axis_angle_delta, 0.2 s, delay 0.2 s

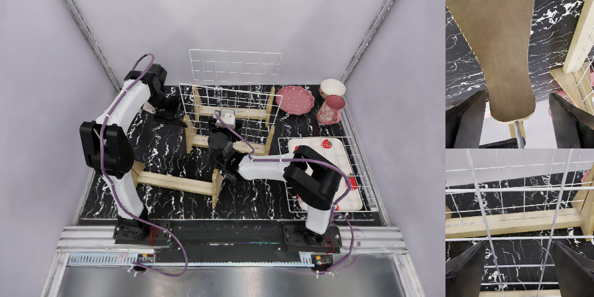R 362 3 198, 99 -15 0, -15 -99 0, 61. L 396 172 165, 17 -29 -94, 96 -14 22, 59. Camera -142 -5 854, 51 3 -86, 4 -100 -1

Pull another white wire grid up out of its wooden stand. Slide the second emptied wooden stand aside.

right position: 0.4 0.0 -0.8; rotation: -0.81 0.47 0.35 1.7; gripper: 0.5
left position: -0.5 0.1 0.2; rotation: 0.57 -0.80 -0.17 0.4; gripper: 3.4
